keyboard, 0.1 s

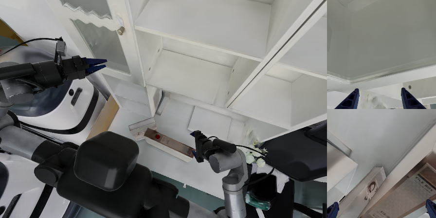R 159 849 170, -23 87 43, 10 46 -88, 93. L -239 488 414, 79 27 55, 44 -88 -21, 47. Camera 1159, 0 92 40, 100 0 0

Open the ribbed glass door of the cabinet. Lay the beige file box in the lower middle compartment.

R> a7 f6 s3 k3 e4 j3 x1 L> d10 r22 s5 k2 q1 l4 x1
